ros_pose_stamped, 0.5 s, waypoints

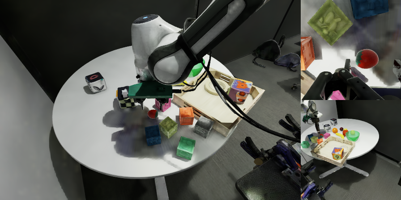R 557 376 77, -1 3 -100, 51 86 2, 72. Camera 163 535 554, 65 -26 -71, -44 -90 -8
pose: {position: {x: 0.5569, y: 0.3763, z: 0.0769}, orientation: {x: -0.262, y: -0.965, z: -0.012, w: 0.009}}
gripper: {position: 0.0718}

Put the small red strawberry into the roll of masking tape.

pose: {position: {x: 0.5679, y: 0.3716, z: 0.0194}, orientation: {x: -0.267, y: -0.964, z: 0.000, w: 0.000}}
gripper: {position: 0.0723}
